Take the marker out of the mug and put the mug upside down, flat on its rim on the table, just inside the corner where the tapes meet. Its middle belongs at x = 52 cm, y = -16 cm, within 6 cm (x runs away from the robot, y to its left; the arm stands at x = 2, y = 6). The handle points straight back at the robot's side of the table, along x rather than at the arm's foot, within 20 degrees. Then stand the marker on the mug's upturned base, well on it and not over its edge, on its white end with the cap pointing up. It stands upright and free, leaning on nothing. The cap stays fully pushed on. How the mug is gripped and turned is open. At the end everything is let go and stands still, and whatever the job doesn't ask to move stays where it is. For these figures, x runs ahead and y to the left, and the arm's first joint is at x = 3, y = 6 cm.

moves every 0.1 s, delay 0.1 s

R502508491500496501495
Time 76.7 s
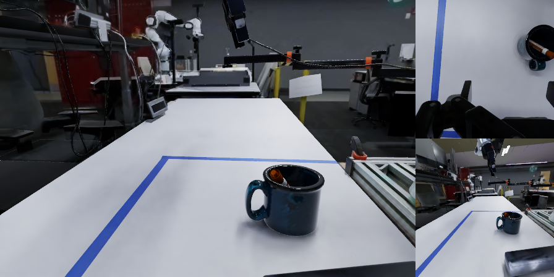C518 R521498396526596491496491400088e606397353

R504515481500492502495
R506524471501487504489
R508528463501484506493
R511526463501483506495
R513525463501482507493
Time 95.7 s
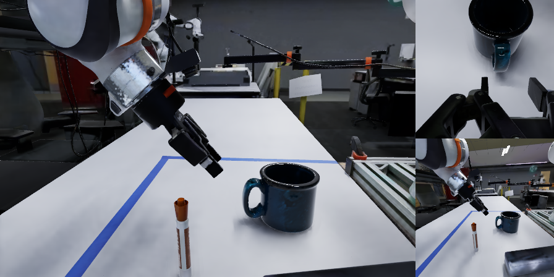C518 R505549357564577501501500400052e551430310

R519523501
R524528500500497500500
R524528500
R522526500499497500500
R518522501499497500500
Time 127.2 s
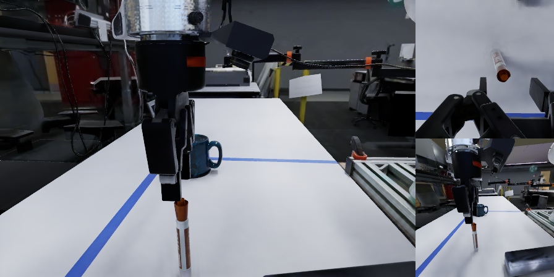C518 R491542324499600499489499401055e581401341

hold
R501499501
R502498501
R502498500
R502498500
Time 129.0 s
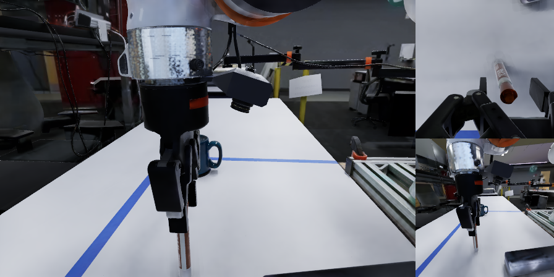C518 R493553324502600500486501401055e574404334

R496503502499498502460
R496503502499498503460
R496503502499498503460
R496503502499499502467
R497503502499499502476
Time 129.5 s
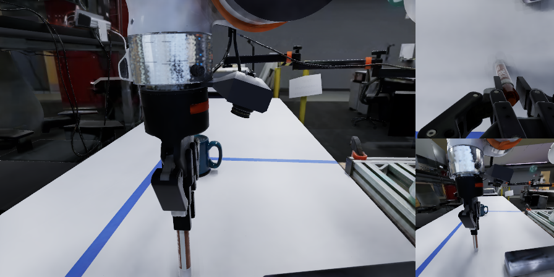C518 R493553325502600501487501401021e573405334

R498503502500499502482
R499503502500499501482
R500503502500499501482
R501503501
R501503501
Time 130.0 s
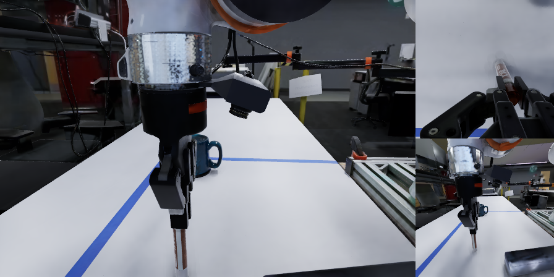C518 R492553325500600500488500401018e573405334

R502503501
R502503501
R502492511
R501481520
R501464535
R502448545
R506437550
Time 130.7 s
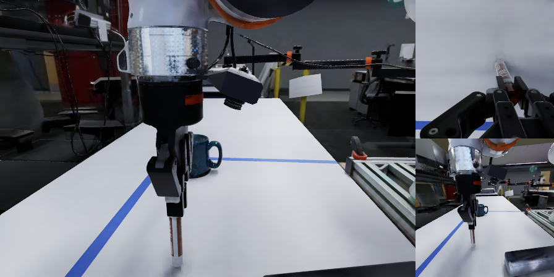C518 R490550331499600501488501401018e575404337

R508431550
R510432551
R510436552
R508450552
R506463551
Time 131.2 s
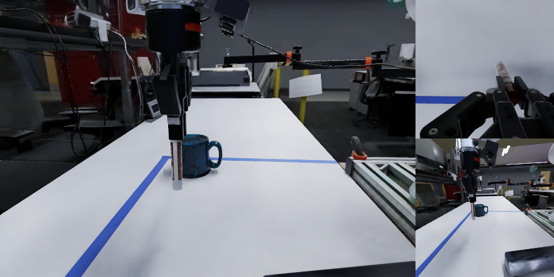C518 R489529350498600499488499401018e589399352

R505474551
R505484537502500497490
R504490538503500497490
R503494541503499497490
R502495549503499497490
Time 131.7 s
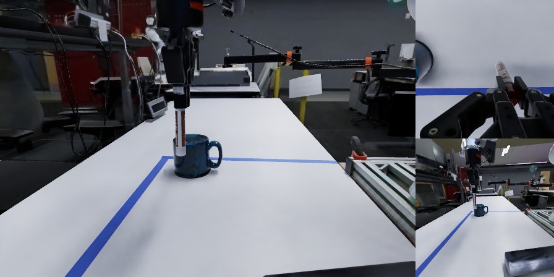C518 R490522363497600497487497401018e596398358

R502496541503499497490
R501497543503500496490
R500498544503500496490
R500499549503500496490
R500499539502500496490
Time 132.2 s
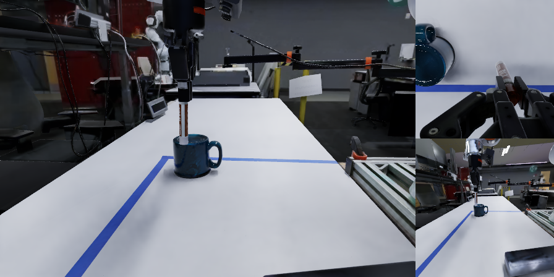C518 R490521379497600498488498401018e595398359

R500499539502500496490
R499499541501500497490
R498499547501501497490
R498498538501501497490
R498498540501501496490
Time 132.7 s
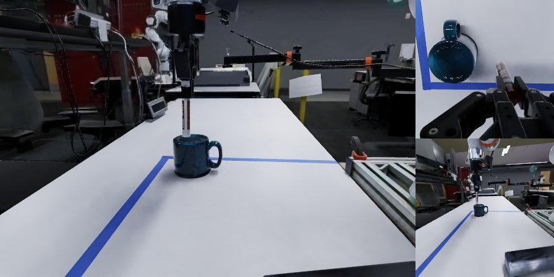C518 R490522394497600499488499401018e591399358

R498499540501500496490
R498499542501500496490
R498499538501501496490
R499504531501501496490
R498508523501500496490
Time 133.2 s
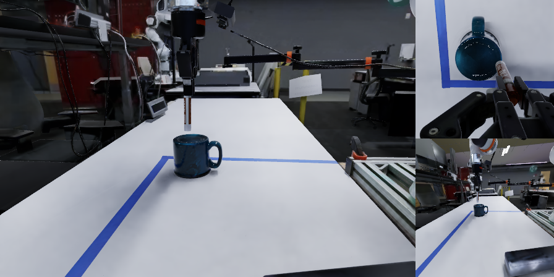C518 R490522407497600499488499401018e584400357

R499510518501500496490
R498510515501500497490
R498508514
R497506513
R496504512
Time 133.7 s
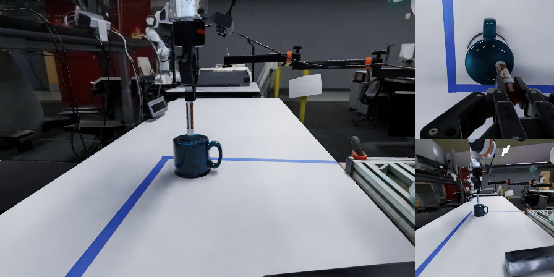C518 R490527412499600499488499401018e578402355

R495504512
R495504511
R495502510e491504502
R495500508e494503502
R495498506
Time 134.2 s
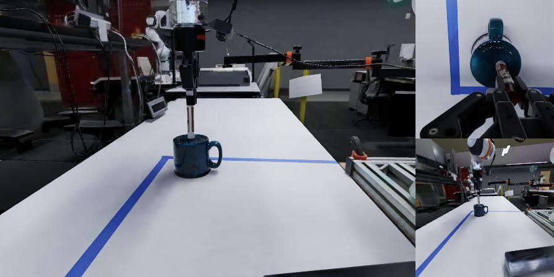C518 R491530414499600499488499401018e574403354

R496496505
R496496504
R496496504
R497497504
R499498503
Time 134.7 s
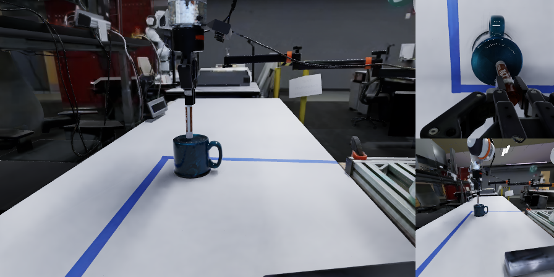C518 R489529415499600499488499401018e574403355

R501499502
R502500501
R503500500
R503500500
R502499499
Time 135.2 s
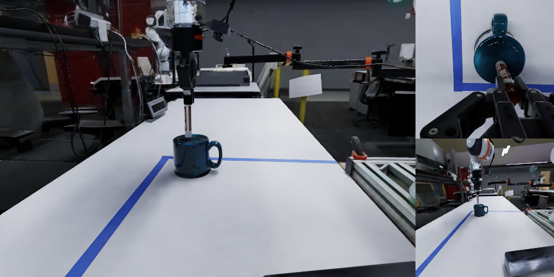C518 R489529416499600500488500401018e573404355

R502499499
hold
hold
hold
hold
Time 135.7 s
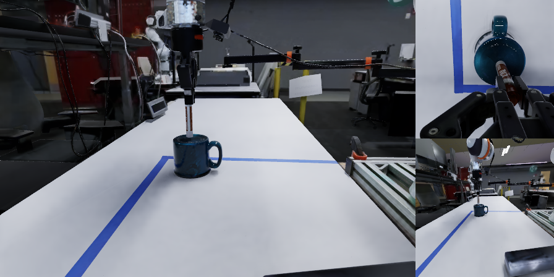C518 R489529416500600500488500401018e573404355

R500503499
R500506499
R500506499
R500506499
R500506499500500500537
R499505499500500500537
R499504499500500501537
R499503500500500501528
R498502500500501501519
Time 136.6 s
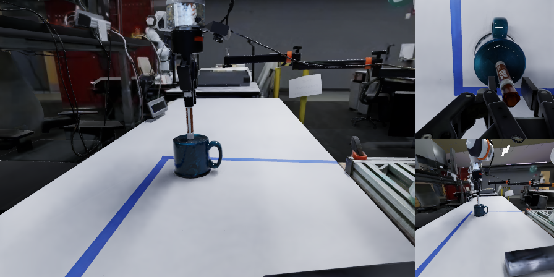C518 R490530416501600500488501401040e572404354

R498501500500501502510
R498500500
hold
hold
hold
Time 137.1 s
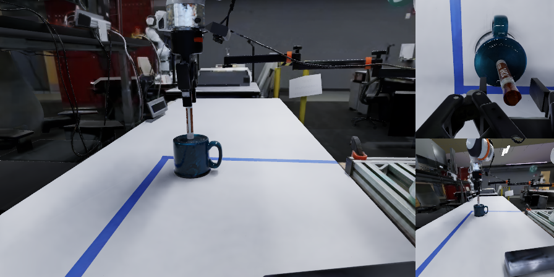C518 R489531416500600501487501401055e572404354

hold
hold
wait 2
R500486499499499500508
R500474499499499500508
R500457499499499500519
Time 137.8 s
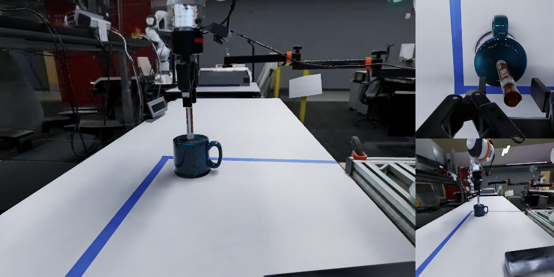C518 R489530416499600501487501401060e573404355

R502443499500499499512
R504435499500500498522
R506432498500501498513
R507450498500501497512
R507470500500501497500
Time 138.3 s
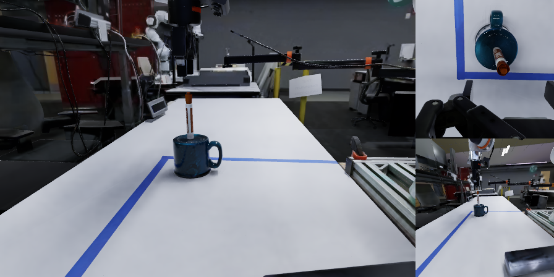C518 R488512416497600500488499401086e583401357

R507487501501501496500
R507496502502501495500
R506498502502500495500
R506498503502500495500
R504497503502501496500
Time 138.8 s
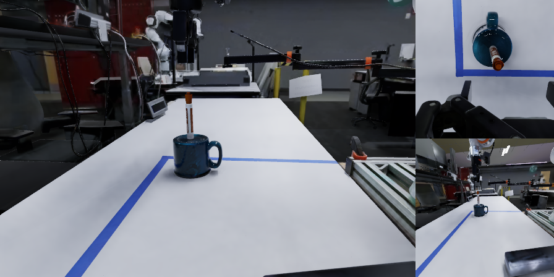C518 R489508415497600498488498401088e588400359

R502497504502501497500
R500498503
R499499502
hold
hold
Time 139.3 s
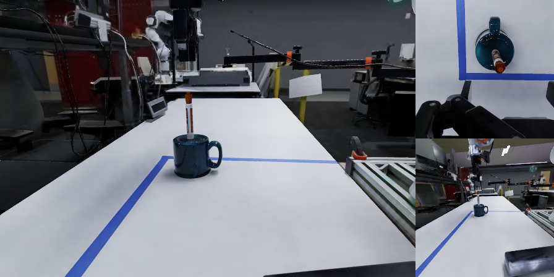C518 R489507416500600500487500401088e587400358

hold
hold
hold
hold
hold
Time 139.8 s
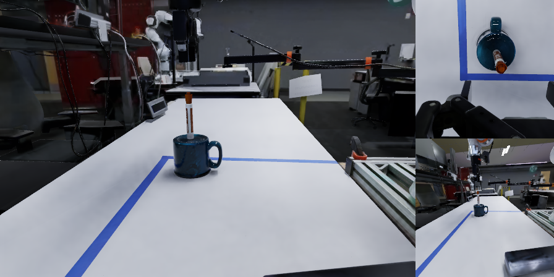C518 R489507416501600500487501401088e587400358

hold
hold
hold
hold
hold
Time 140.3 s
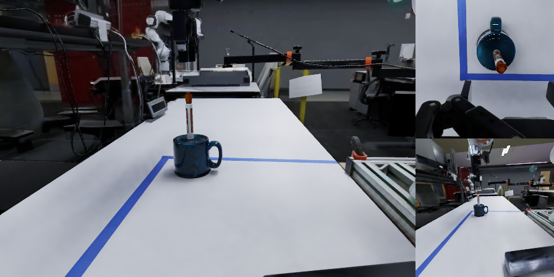C518 R489507416501600500487501401088e587400358

hold
hold
hold
hold
hold
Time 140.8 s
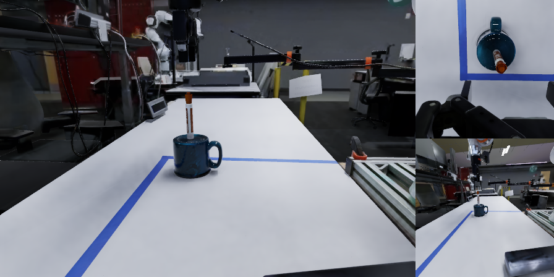C518 R489507416501600500487501401088e587400358

done
